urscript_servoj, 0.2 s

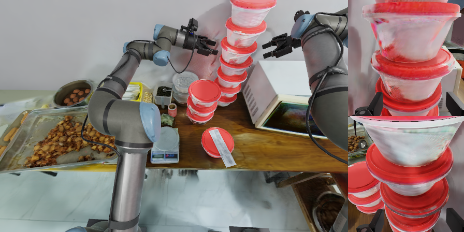R joints -104 -132 -38 -98 144 -88, 774 -408 393, 22 79 -57, 96 -27 0, 88. L joints -97 -145 -34 -67 16 66, 807 -187 394, -2 -97 -23, -100 2 0, 88. Camera 80 -4 767, 60 4 -80, 4 -100 -2
servoj([-1.8088, -2.3081, -0.6686, -1.7188, 2.5078, -1.5399]) # right
rq_move(0) # right
servoj([-1.6895, -2.5353, -0.5910, -1.1768, 0.2769, 1.1440]) # left
rq_move(0) # left

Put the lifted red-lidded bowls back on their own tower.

servoj([-1.8057, -2.3226, -0.6412, -1.7395, 2.5078, -1.5512]) # right
servoj([-1.6941, -2.5412, -0.5817, -1.1683, 0.2797, 1.1316]) # left
